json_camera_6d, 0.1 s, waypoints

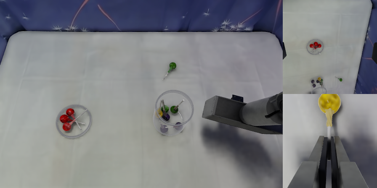R 230 70 593, 3 17 98, 96 26 -7, 3. L -366 -71 230, -2 18 98, -3 -98 18, 80. Camera 601, 3 -45 -89
{"right": {"position": [0.230, 0.070, 0.593], "rotation": [0.268, -0.950, 0.159, 0.963, 0.259, -0.075], "gripper": 0.003}, "left": {"position": [-0.366, -0.071, 0.230], "rotation": [-0.999, 0.021, -0.024, -0.025, -0.984, 0.176], "gripper": 0.080}}

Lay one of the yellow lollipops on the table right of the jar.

{"right": {"position": [0.227, 0.079, 0.597], "rotation": [0.272, -0.948, 0.163, 0.962, 0.262, -0.080], "gripper": 0.002}, "left": {"position": [-0.367, -0.069, 0.231], "rotation": [-0.999, 0.021, -0.025, -0.025, -0.984, 0.177], "gripper": 0.080}}
